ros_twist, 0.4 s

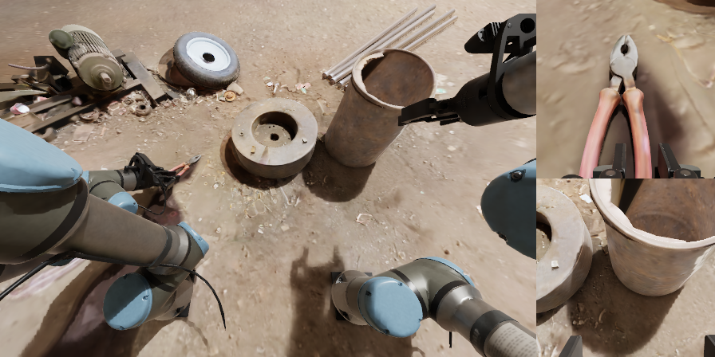R 369 -358 415, 47 2 -88, 3 -100 -1, 87. L 423 376 35, 48 -42 -77, -67 -74 -2, 27. Camera 70 -37 747, 43 3 -90, 1 -100 -2

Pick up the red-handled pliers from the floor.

right_twist: {linear: {x: 0.000, y: 0.000, z: 0.000}, angular: {x: 0.00, y: 0.00, z: 0.00}}
right_gripper: {position: 0.087}
left_twist: {linear: {x: 0.002, y: -0.003, z: -0.011}, angular: {x: 0.00, y: 0.00, z: 0.00}}
left_gripper: {position: 0.027}
